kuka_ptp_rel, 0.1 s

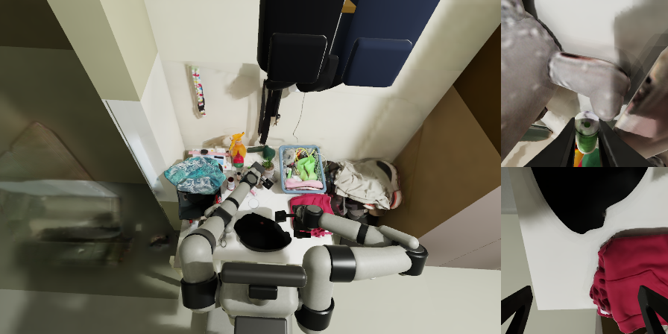R joints -55 72 -75 -142 -6 58 -58, 301 -181 148, -1 0 -100, 100 -2 -1, 89. L joints -34 -10 -27 -41 -93 0 -41, 653 6 18, 59 -1 -81, -64 61 -47, 18. Camera -140 40 1215, 57 -1 -82, 2 -100 3

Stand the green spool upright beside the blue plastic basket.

L: PTP_REL {A1 0.00, A2 0.09, A3 -0.20, A4 -0.09, A5 0.18, A6 0.06, A7 0.00}
L: GRIP(12.9)
